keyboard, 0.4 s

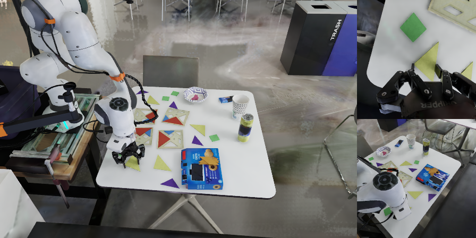R -215 911 751, 0 100 1, 94 0 34, 59. Camera 920, 0 65 76, 100 0 0

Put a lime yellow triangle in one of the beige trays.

> d1 r25 w37 k2 q35 j1 x3
